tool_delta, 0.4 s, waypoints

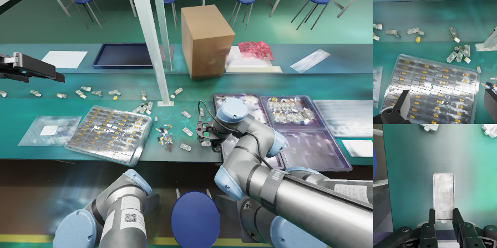R 132 595 190, 0 100 0, 1 0 100, 22. L -372 232 251, -2 88 48, 100 2 1, 88. Camera 640, 0 89 45, 100 0 0

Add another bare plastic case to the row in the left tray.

R450522499500500545486
